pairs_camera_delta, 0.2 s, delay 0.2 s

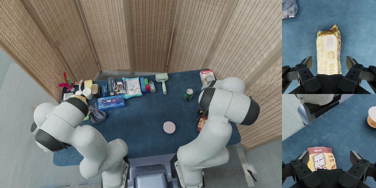R 455 203 1209, -35 82 45, -82 -50 28, 85. L -482 316 1210, 36 41 84, 19 85 -49, 72. Camera 1253, -3 -50 -87

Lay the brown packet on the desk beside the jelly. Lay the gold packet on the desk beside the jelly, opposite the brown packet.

R: position x=+24 y=+13 z=+4 rotation rx=+3.3 ry=-1.5 rz=-10.1 grip=+1 | L: position x=+0 y=+0 z=+0 rotation rx=+0.1 ry=+0.1 rz=+0.0 grip=-1
